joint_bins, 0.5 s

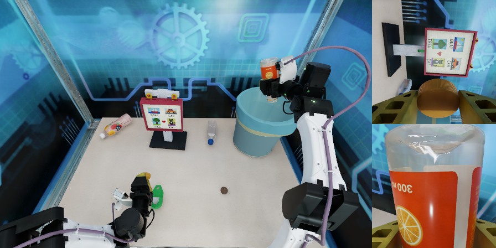R joints -13 110 123 -27 -25 -18, 554 -365 435, 95 21 -22, 25 -95 19, 53. L joints -62 90 18 72 -65 -94, 275 110 178, 100 5 0, 0 7 100, 38. Camera -42 -63 807, 69 3 -72, 2 -100 -1

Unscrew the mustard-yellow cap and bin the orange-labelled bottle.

127 132 133 126 129 124 38 128 128 128 128 128 128 0
